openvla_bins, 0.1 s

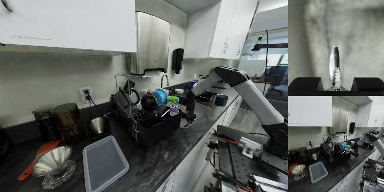R 388 220 753, -2 96 27, -57 -24 79, 14. Camera 410, -1 -94 -35

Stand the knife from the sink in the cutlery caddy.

128 112 118 127 128 140 0
